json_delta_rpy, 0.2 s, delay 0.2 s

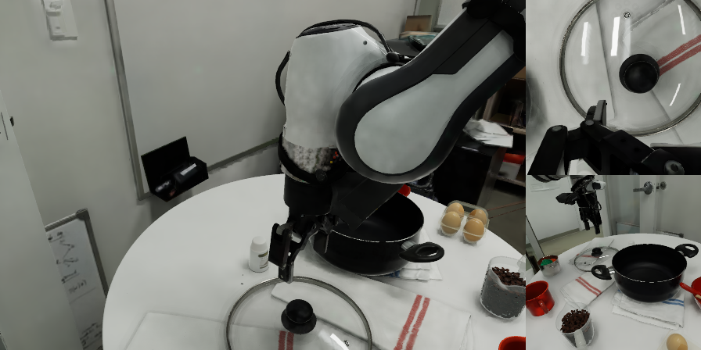R 652 119 151, 0 1 -100, 10 100 1, 84. Camera 459 507 527, 51 -73 -46, -82 -58 2

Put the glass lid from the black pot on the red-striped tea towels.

{"done": true}
